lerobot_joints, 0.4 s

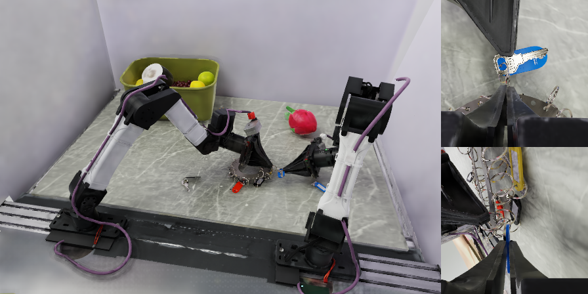R joints -16 111 53 -33 -62 1, 287 -229 47, 22 85 -47, -15 -45 -88, 4. L joints -44 135 74 46 56 11, 290 -168 57, -19 -97 -13, -98 19 2, 2. Camera -452 -143 705, 77 14 -62, 17 -98 0
{"right_j1.pos": -15.5, "right_j2.pos": 110.5, "right_j3.pos": 53.0, "right_j4.pos": -33.3, "right_j5.pos": -62.0, "right_j6.pos": 1.4, "right_grip.pos": 4, "left_j1.pos": -44.4, "left_j2.pos": 134.6, "left_j3.pos": 74.0, "left_j4.pos": 45.9, "left_j5.pos": 55.6, "left_j6.pos": 11.1, "left_grip.pos": 2}

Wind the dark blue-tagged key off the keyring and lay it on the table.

{"right_j1.pos": -15.0, "right_j2.pos": 112.7, "right_j3.pos": 52.2, "right_j4.pos": -29.3, "right_j5.pos": -60.0, "right_j6.pos": 1.4, "right_grip.pos": 0, "left_j1.pos": -43.7, "left_j2.pos": 138.6, "left_j3.pos": 73.3, "left_j4.pos": 56.8, "left_j5.pos": 56.9, "left_j6.pos": 5.5, "left_grip.pos": 0}
